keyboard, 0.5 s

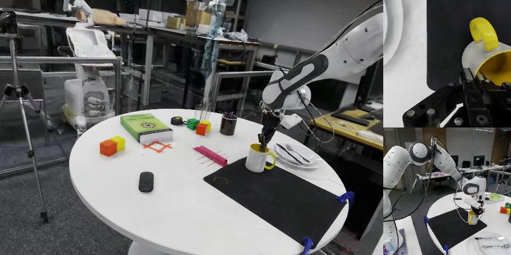R 377 464 996, 0 100 0, -66 0 -75, 5. Camera 547, 5 38 92, 99 -13 0

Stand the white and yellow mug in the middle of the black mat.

> r19 w1 x5
